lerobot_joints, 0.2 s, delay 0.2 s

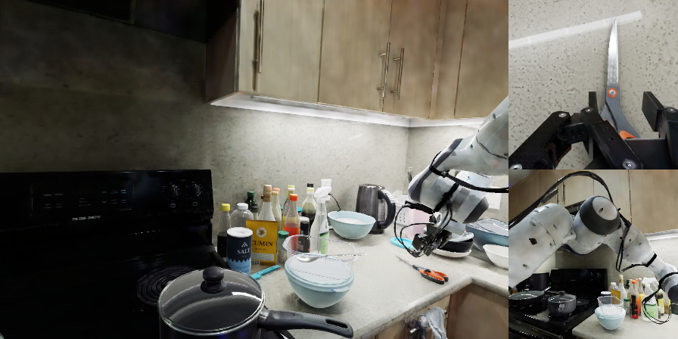R joints -12 46 -25 -91 56 150 121, 654 -427 66, 43 -9 -90, -21 -98 0, 48. Camera 185 519 432, 88 -47 -10, -47 -88 4
{"j1.pos": -12.3, "j2.pos": 45.8, "j3.pos": -25.3, "j4.pos": -91.4, "j5.pos": 56.1, "j6.pos": 149.7, "j7.pos": 121.4, "grip.pos": 54}

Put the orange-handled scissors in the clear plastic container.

{"j1.pos": -12.9, "j2.pos": 49.2, "j3.pos": -24.1, "j4.pos": -89.2, "j5.pos": 57.7, "j6.pos": 151.3, "j7.pos": 121.6, "grip.pos": 66}
